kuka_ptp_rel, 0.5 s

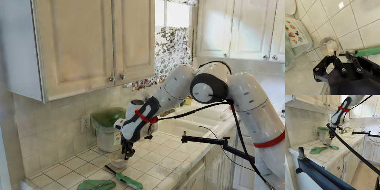R joints 28 31 -24 -113 19 160 -72, 693 27 102, 32 -7 -94, -85 42 -32, 44. Camera -83 863 736, 60 -76 -25, -79 -62 0

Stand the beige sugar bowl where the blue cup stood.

PTP_REL {A1 -4.14, A2 6.19, A3 4.19, A4 3.71, A5 1.04, A6 3.00, A7 -0.82}
GRIP(44.3)
